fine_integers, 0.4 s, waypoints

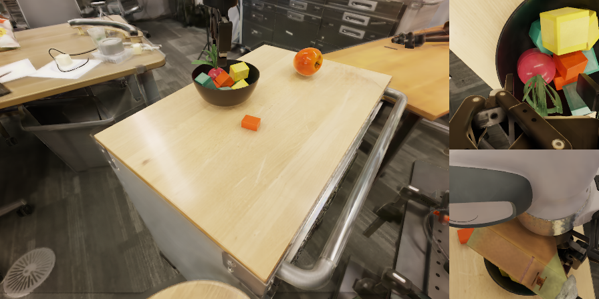R 721 -27 92, 5 3 -100, -77 64 -2, 70. Camera 359 392 313, 46 -54 -70, -78 -63 -2
72117,-2670,9247,-13130,27909,60,7045

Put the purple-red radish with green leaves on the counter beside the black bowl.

72795,-2611,8039,-13102,27863,-141,6652
